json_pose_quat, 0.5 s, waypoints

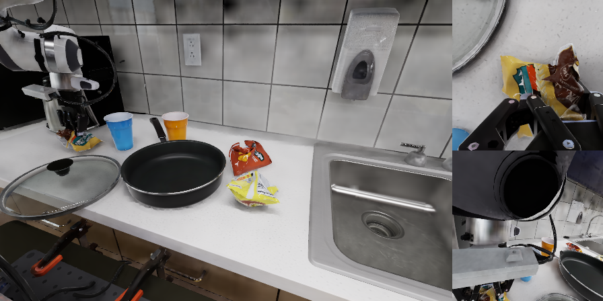R 492 420 43, -16 3 -99, 14 99 0, 41. Camera 3 -312 370, 84 29 -46, 34 -94 1
{"arm": {"position": [0.492, 0.420, 0.043], "rotation": [0.083, -0.072, -0.994, -0.008], "gripper": 0.041}}

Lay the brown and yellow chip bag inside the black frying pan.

{"arm": {"position": [0.442, 0.363, 0.124], "rotation": [0.086, -0.065, -0.994, -0.007]}}
